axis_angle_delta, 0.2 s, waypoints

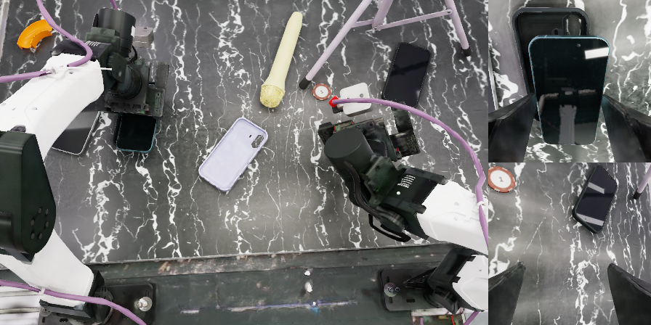R 280 -208 93, 87 -23 -44, 2 -87 50, 89. L 366 230 46, 31 -6 -95, -16 -99 1, 71. Camera -5 35 798, 32 -1 -95, -5 -100 -1

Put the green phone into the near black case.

right position: 2.6 -6.1 -1.7; rotation: 0.68 0.34 -0.65 22.5; gripper: 9.0
left position: 0.0 0.1 -0.1; rotation: 1.00 -0.06 -0.06 0.5; gripper: 3.1
